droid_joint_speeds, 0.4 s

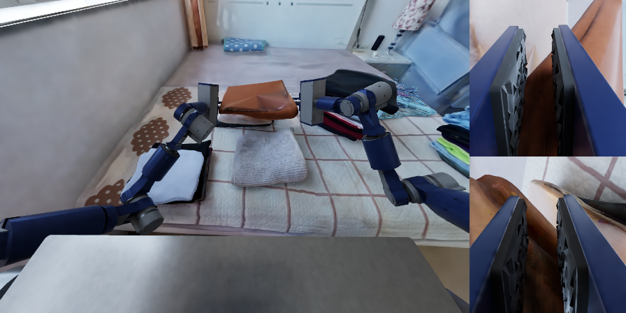R joints -43 65 66 -101 21 73 105, 743 -271 189, 89 11 -45, -42 -18 -89, 11. L joints -124 -112 132 -88 24 71 -122, 729 60 172, 87 -24 -44, 43 -8 90, 10. Torso joints 139. Base. Camera 116 0 539, 65 -1 -76, 0 -100 2

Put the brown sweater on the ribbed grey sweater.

[-0.04, -0.07, -0.01, -0.26, -0.05, 0.19, 0.10, 0.88, 0.15, -0.01, 0.10, -0.16, 0.07, 0.05, -0.02, 0.89, 0.000, 0.000, 0.000, 0.000]
